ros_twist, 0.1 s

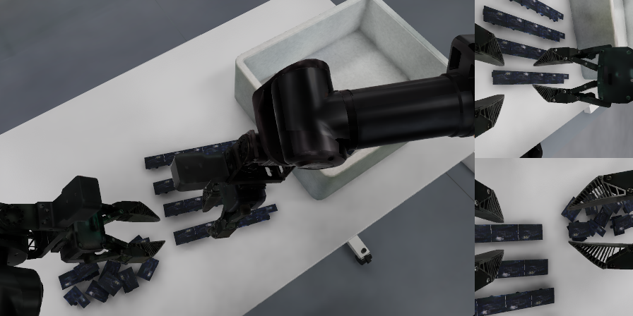R 429 -52 52, 13 39 -91, 95 -33 0, 37. L 447 41 91, -20 -71 -68, -96 28 0, 40. Camera 172 55 834, 38 -25 -89, -55 -84 0

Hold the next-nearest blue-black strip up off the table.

right_twist: {linear: {x: -0.010, y: 0.019, z: -0.021}, angular: {x: -0.01, y: 0.03, z: 0.14}}
right_gripper: {position: 0.038}
left_twist: {linear: {x: -0.006, y: -0.006, z: -0.001}, angular: {x: 0.00, y: 0.00, z: 0.00}}
left_gripper: {position: 0.042}
